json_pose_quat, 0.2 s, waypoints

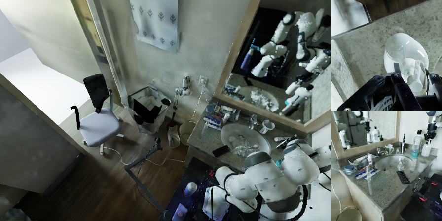R 327 -311 172, 0 0 -100, 32 95 0, 31. Camera -342 254 1229, 51 31 -80, 52 -86 0
{"arm": {"position": [0.327, -0.311, 0.172], "rotation": [0.002, -0.160, -0.987, -0.002], "gripper": 0.031}}

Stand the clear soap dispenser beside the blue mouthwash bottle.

{"arm": {"position": [0.327, -0.310, 0.139], "rotation": [0.002, -0.162, -0.987, -0.001], "gripper": 0.000}}
